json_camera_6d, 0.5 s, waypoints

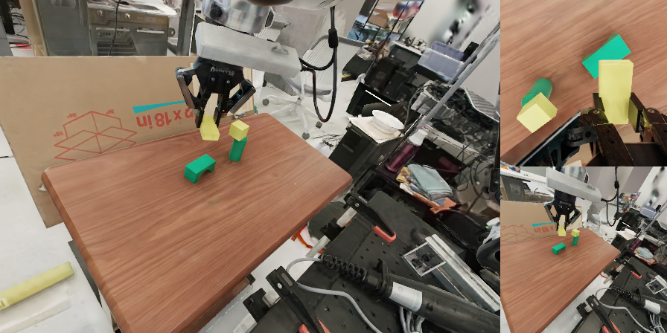R -80 -86 457, -31 72 62, -90 -1 -44, 28. Camera 358, 29 -72 -63
{"arm": {"position": [-0.080, -0.086, 0.457], "rotation": [0.309, 0.697, -0.647, -0.898, -0.010, -0.440], "gripper": 0.028}}

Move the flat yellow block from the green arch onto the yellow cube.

{"arm": {"position": [-0.045, -0.103, 0.463], "rotation": [0.572, 0.652, -0.497, -0.769, 0.217, -0.601], "gripper": 0.000}}
